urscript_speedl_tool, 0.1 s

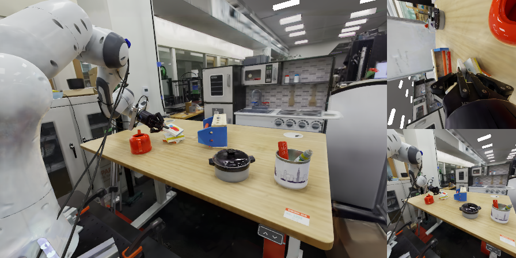R -169 250 881, 84 47 -28, -44 88 15, 14. Camera 331, -2 28 96, 100 8 0

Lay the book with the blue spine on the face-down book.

speedl(in_tool([-0.004, -0.003, -0.003, 0.00, 0.00, 0.00]), a=5)
rq_move(255)
